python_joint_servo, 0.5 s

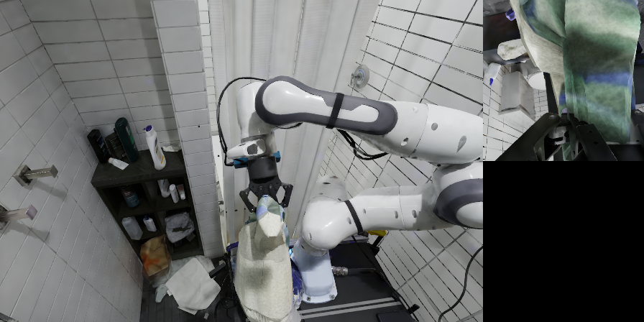R joints 57 -59 0 -151 34 67 -110, -67 192 409, -66 -7 -74, -6 -99 15, 34. Camera -394 308 906, 75 -9 -65, -12 -99 0
arm.servo_j([1.003, -1.030, -0.009, -2.636, 0.601, 1.163, -1.918])
arm.gripper.move(0.034)

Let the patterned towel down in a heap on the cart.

arm.servo_j([1.017, -1.020, 0.118, -2.749, 0.544, 1.293, -1.946])
arm.gripper.move(0.000)
